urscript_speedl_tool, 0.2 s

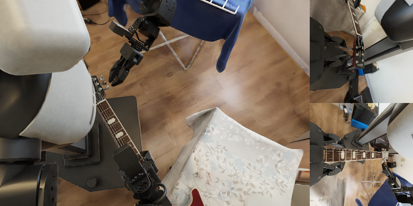R -70 720 35, -27 87 42, 84 -1 55, 51. L -172 786 341, -59 47 -66, -48 44 75, 24. Camera 749, 0 95 31, 100 0 0

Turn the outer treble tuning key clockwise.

speedl(in_tool([0.000, 0.000, 0.000, 0.00, 0.00, 0.00]), a=5) # right
rq_move(226) # right
speedl(in_tool([0.002, 0.023, 0.002, -0.40, 0.02, -0.60]), a=5) # left
rq_move(189) # left
